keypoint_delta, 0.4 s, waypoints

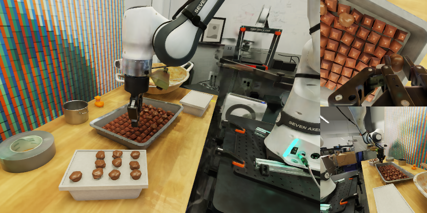R -53 322 536, 1 100 -1, -7 -1 -100, 20. Camera 414, 4 43 90, 100 -9 0

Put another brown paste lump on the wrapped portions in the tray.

R541516534496499502498500502
